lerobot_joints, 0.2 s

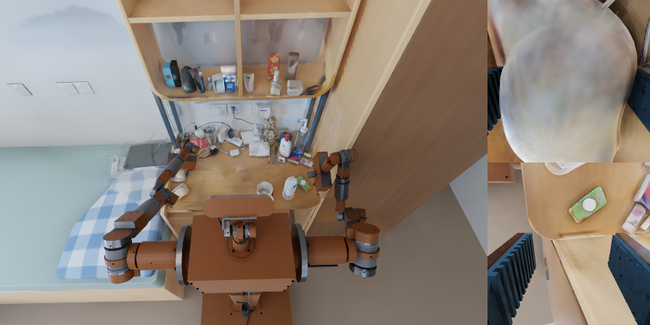R joints 136 -73 -91 -112 25 142 -78, 413 -359 263, 25 0 -97, 97 -1 25, 47. L joints -134 -93 124 -38 -7 86 -24, 623 372 24, 0 27 -96, -1 -96 -27, 72. Camera -191 -14 1339, 55 0 -83, -3 -100 -2
{"right_j1.pos": 135.7, "right_j2.pos": -72.6, "right_j3.pos": -91.1, "right_j4.pos": -112.5, "right_j5.pos": 25.5, "right_j6.pos": 142.0, "right_j7.pos": -77.7, "right_grip.pos": 53, "left_j1.pos": -134.3, "left_j2.pos": -92.6, "left_j3.pos": 123.8, "left_j4.pos": -37.9, "left_j5.pos": -7.0, "left_j6.pos": 85.5, "left_j7.pos": -24.3, "left_grip.pos": 82}

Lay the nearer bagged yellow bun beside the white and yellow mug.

{"right_j1.pos": 136.4, "right_j2.pos": -72.7, "right_j3.pos": -91.4, "right_j4.pos": -111.7, "right_j5.pos": 25.4, "right_j6.pos": 142.1, "right_j7.pos": -77.9, "right_grip.pos": 55, "left_j1.pos": -134.1, "left_j2.pos": -92.4, "left_j3.pos": 123.7, "left_j4.pos": -39.7, "left_j5.pos": -7.1, "left_j6.pos": 87.1, "left_j7.pos": -24.3, "left_grip.pos": 78}
